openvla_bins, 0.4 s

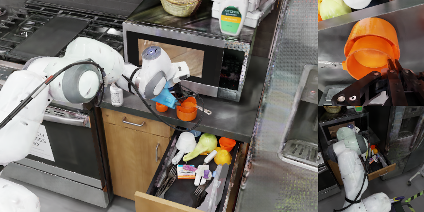R 93 -27 1449, 34 46 82, -79 -34 52, 5. Camera 981, 0 -76 -65

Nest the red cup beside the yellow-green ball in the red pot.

127 129 127 126 128 131 73
